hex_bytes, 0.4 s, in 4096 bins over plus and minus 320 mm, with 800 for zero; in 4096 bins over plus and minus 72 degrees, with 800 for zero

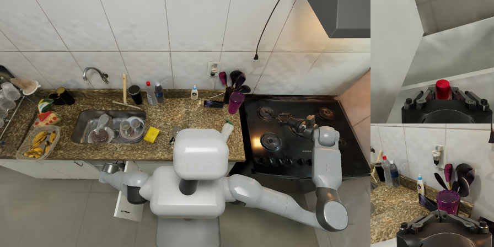R 477 929 603, -57 42 70, 77 0 63, 0. L -523 1658 515, 11 92 38, -96 0 27, 27. Camera 1275, -1 87 50, 100 1 0

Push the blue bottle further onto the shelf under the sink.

800800800800800800FFF7D17FD81C8117FD807FFF
